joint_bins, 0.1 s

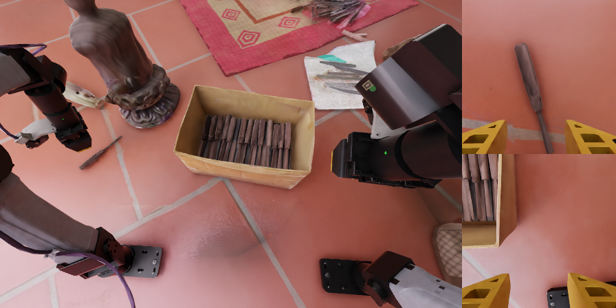R joints 36 72 81 -88 12 41, 194 -199 241, 29 -4 -96, -11 -99 1, 38. L joints 24 113 88 -71 -15 -108, 301 482 85, -19 20 -96, 75 66 -1, 41. Camera 57 1 559, 42 6 -90, 6 -100 -4

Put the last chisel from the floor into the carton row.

128 128 128 128 128 128 108 128 128 126 130 128 128 115
